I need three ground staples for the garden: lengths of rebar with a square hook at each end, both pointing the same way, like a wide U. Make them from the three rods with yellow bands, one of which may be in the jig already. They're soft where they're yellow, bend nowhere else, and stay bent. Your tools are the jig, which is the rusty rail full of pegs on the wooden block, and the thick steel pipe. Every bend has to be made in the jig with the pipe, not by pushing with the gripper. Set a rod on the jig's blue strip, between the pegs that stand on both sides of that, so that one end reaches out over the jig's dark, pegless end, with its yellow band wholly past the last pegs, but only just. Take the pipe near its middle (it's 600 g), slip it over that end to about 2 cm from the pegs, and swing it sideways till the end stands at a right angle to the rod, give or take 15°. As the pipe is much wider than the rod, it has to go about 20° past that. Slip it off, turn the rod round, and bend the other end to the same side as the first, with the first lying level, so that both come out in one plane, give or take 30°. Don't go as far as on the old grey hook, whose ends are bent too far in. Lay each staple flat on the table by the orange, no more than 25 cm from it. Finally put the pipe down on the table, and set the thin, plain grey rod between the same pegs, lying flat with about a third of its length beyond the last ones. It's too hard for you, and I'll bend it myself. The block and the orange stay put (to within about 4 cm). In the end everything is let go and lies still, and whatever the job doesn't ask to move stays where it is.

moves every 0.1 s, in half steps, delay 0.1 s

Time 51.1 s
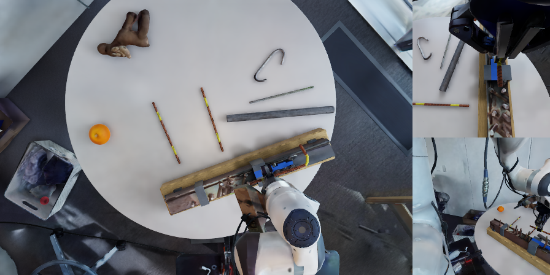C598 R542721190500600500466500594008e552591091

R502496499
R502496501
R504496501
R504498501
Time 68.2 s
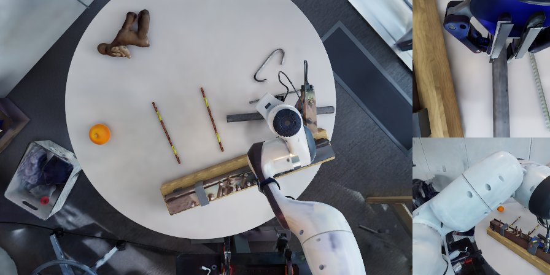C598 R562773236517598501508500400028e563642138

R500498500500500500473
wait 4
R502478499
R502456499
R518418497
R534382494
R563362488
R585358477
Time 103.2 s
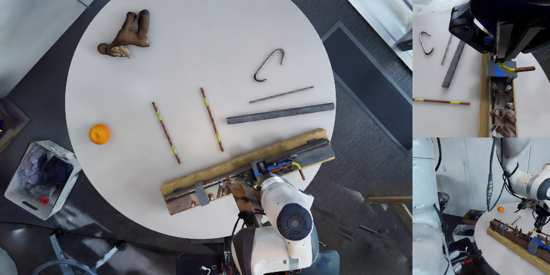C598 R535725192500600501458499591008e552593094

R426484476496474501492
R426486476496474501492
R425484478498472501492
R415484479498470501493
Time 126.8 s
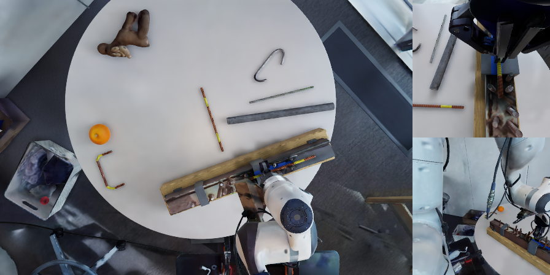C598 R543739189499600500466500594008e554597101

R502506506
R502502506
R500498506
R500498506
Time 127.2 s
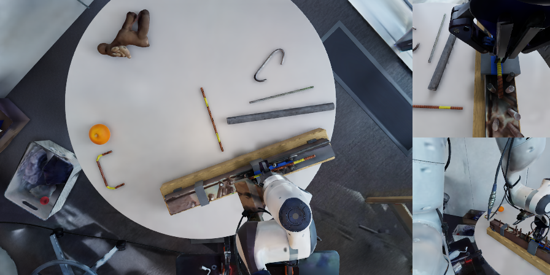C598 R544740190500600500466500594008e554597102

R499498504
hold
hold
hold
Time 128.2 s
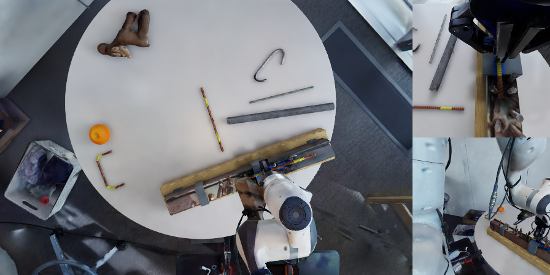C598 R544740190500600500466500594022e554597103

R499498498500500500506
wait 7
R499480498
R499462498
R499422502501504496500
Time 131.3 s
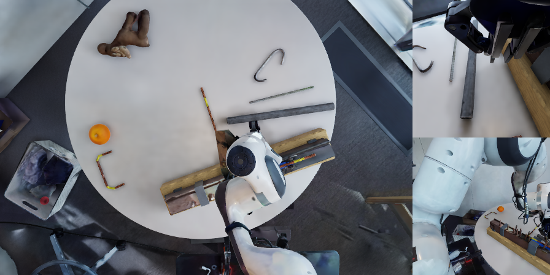C598 R541753218527596503486501599024e544617124

R499502504
hold
hold
hold
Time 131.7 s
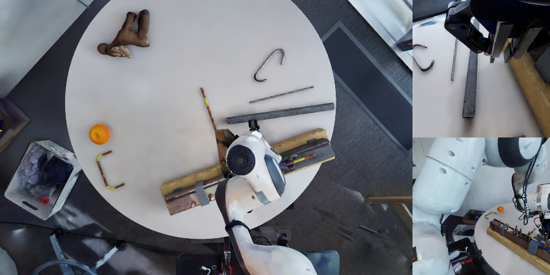C598 R541753219527596503486500599024e544618125

hold
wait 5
R518506511500500500522
R535514525500500500522
R554524542500500500519
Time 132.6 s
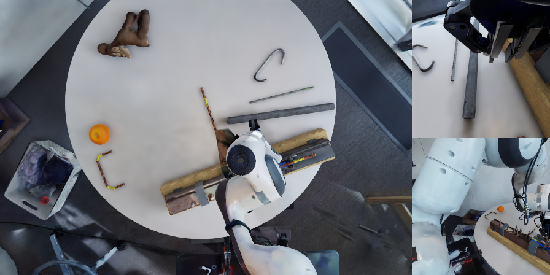C598 R542753219528596503487500599037e544619125

R566534556501498502509
R573542564
R556538555
R554540557
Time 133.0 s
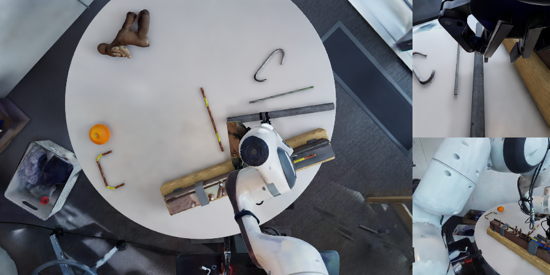C598 R552756226528596504488499599047e547623129

R552540558497496503500
R553540560497496503500
R546536551497496503500
R532544537495496504500
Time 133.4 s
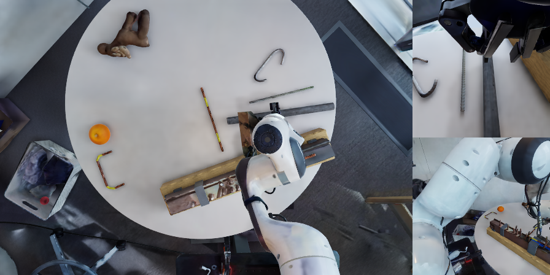C598 R561761234529596506487498599047e550630133

R517548524495498504500
R508550514495498504500
R503544512495498506500
R502538508495498506500
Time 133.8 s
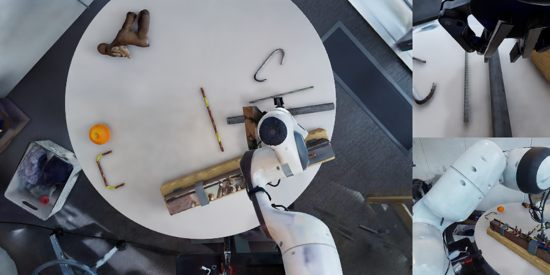C598 R563767236529596505487499599047e551635136

R502532508495498506500
R500530506497498505500
R500528506497498505500
R500530506497498505500
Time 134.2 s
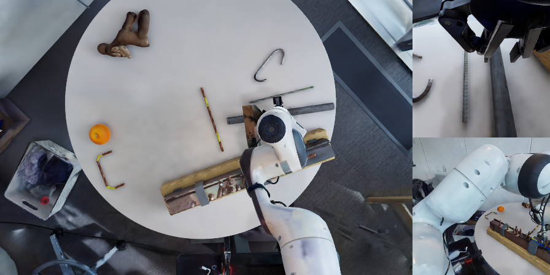C598 R563770236529596504487500599047e551638137

R500528506497498505500
R500524506497498505500
R500518506497498505500
R500512506497498505500
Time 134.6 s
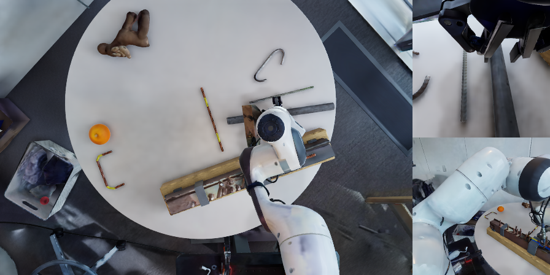C598 R563772236529596504487500599047e551640137

R499510504497498505500
R501510504497498505500
R501510502497498505500
R501510502
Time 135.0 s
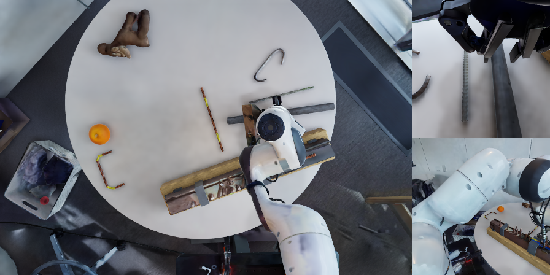C598 R563772237529596504486500599047e551640138

R501506502
hold
hold
hold
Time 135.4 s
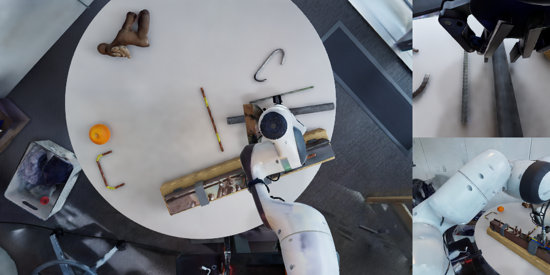C598 R563773237527596503486500599047e551641138

R497500497
R497500497
R497500497
R497500497
R497500497
R497500497
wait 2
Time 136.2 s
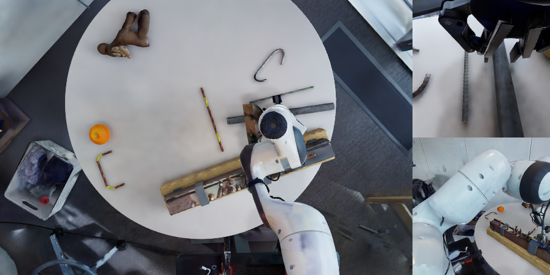C598 R563773237527596504486500599047e551641138

hold
hold
R501500498500500500460
R501500498500500500460
R501500498500500500460
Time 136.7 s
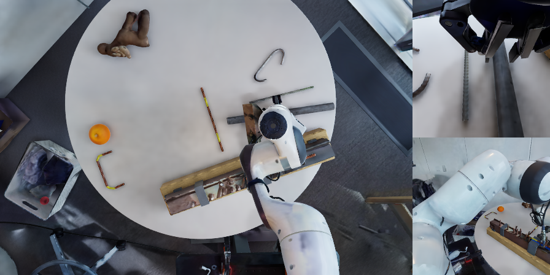C598 R563773237527596504486500599033e551641138

R501500498500500500468
R499498498500500500473
R499498498500500500473
R499498498500500500473
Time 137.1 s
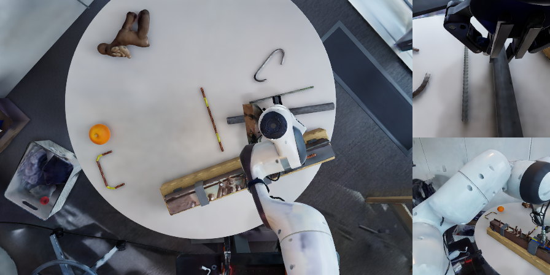C598 R563773237527596503486501599027e552640137

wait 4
R501476498
R504454499
R522418504
R539380512
R571356521
R593348525
R606356527
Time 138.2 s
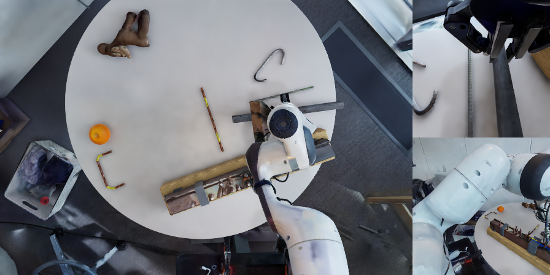C598 R573758240527596503487500599028e556635135

R611366532
R613376531
R615384531500496500490
R604402520500494500490
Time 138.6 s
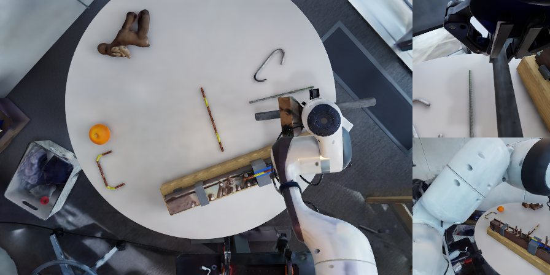C598 R590744242527596503487501599028e562630133

R595416510501492502490
R586428502501490502490
R557442502500492500490
R557448494502490499490
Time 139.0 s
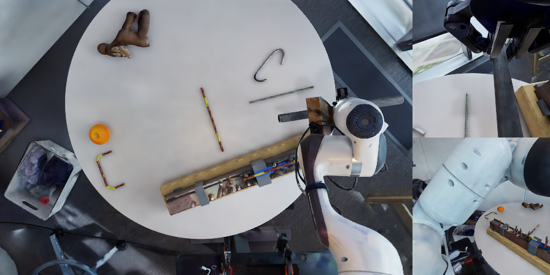C598 R605737242527596503483501599028e568628131

R561452486502490499490
R570452477502488499490
R557454481504490501490
R562454478504488501490
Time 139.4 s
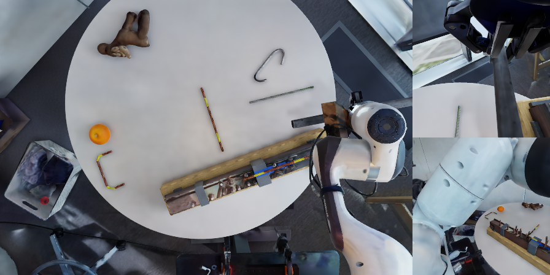C598 R615736238527596503480502598028e572626129

R564454475504486501490
R573454470504486501490
R556456477506488500490
R560456476506488500490
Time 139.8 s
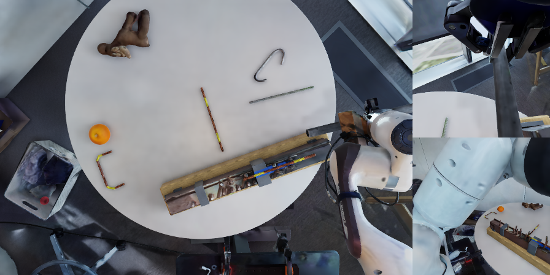C598 R625734234526596504475503597028e576624126

R561456474506488500490
R571454471506486500490
R556456477506488498490
R543476477506488498490
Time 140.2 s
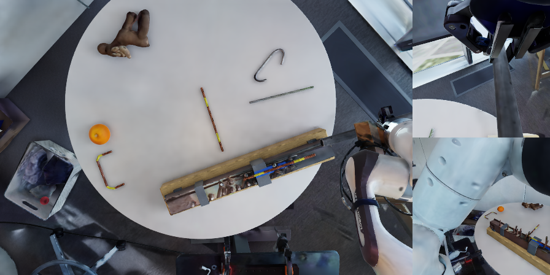C598 R636733229525597506470502595028e580622123

R529494477506490498490
R514496483506490498490
R501500489504494499490
R493496498506496498490
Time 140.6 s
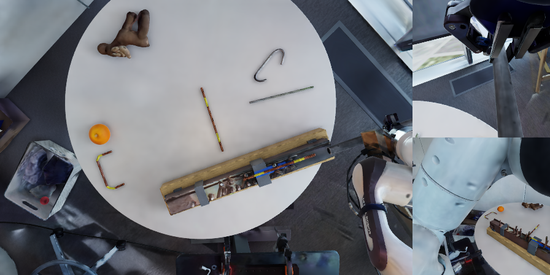C598 R639737224525597506467502594028e582621122

R488494503506496498490
R490492507505496496490
R494486508505498496490
R496484509507498494490
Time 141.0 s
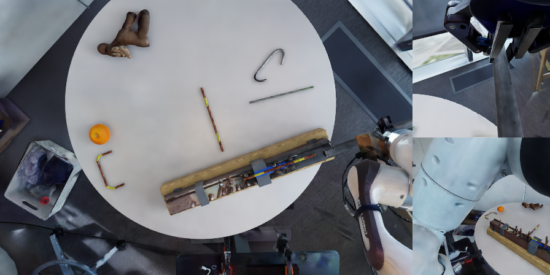C598 R636741223523597507466502594028e582621122

R499482511507498494490
R497482511507500494490
R496482509505500494490
R499482511505500494490
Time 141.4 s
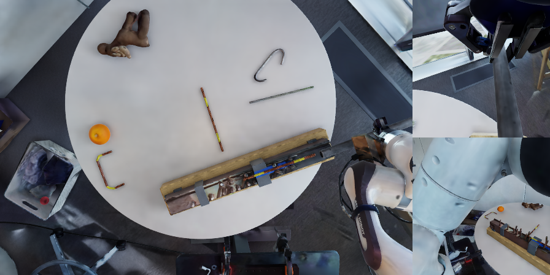C598 R634743222523597507465501594027e582621122

R501478512506502492490
R506474515506502492490
R508472514506502492490
R511470516506502492490
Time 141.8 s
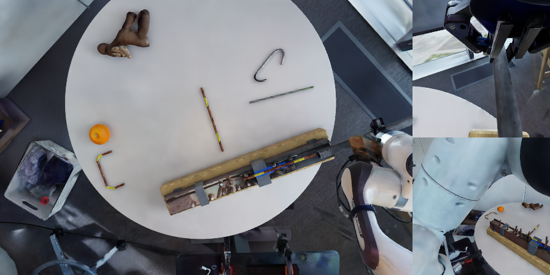C598 R633744222522597507465501594028e582621122

R513470515506502492490
R513470515506502492490
R512472511504502493490
R508476506503500495490
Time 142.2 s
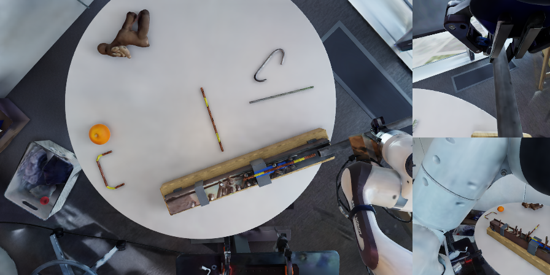C598 R634742223524597509465500594028e581620122

R505484503
R504492499
hold
R501504496
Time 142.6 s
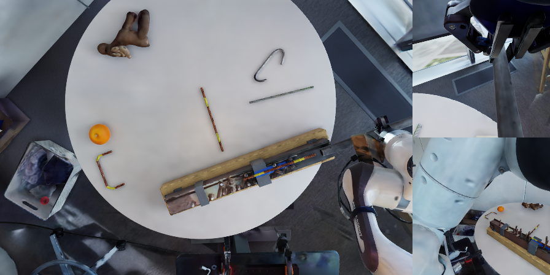C598 R635739224526596510465500594028e580619121

R499506496
R498504499
hold
hold
